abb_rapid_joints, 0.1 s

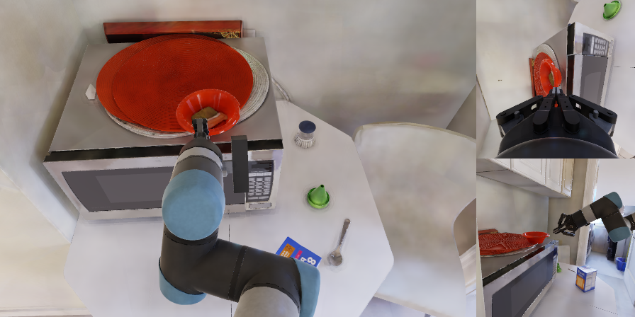R joints -187 -96 126 -177 -73 79, 565 141 396, 83 20 -53, -51 -13 -85, 2. Camera 129 -9 912, 61 11 -78, 18 -98 -1
MoveAbsJ [-186.7,-95.9,126.4,-176.7,-72.8,78.8], vmax, fine, tool0;
g_MoveTo 1.6;

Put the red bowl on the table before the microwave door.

MoveAbsJ [-186.2,-92.4,125.5,-179.5,-73.3,79.1], vmax, fine, tool0;
g_MoveTo 33.1;
